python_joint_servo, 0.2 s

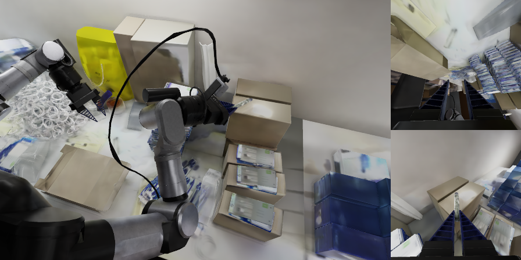R joints -36 -32 5 -110 18 90 -39, 537 -423 370, 70 -62 -36, -66 -75 -1, 13. L joints -71 30 -24 -35 78 97 19, 458 107 215, -17 -49 -85, 87 -48 10, 40. Camera 44 -438 918, 55 17 -82, 29 -96 0
right.servo_j([-0.621, -0.553, 0.079, -1.923, 0.317, 1.574, -0.688])
right.gripper.move(0.013)
left.servo_j([-1.238, 0.526, -0.413, -0.607, 1.369, 1.695, 0.338])
left.gripper.move(0.040)

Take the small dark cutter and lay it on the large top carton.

right.servo_j([-0.717, -0.549, 0.064, -1.637, 0.383, 1.466, -0.604])
right.gripper.move(0.000)
left.servo_j([-1.246, 0.531, -0.434, -0.603, 1.370, 1.691, 0.338])
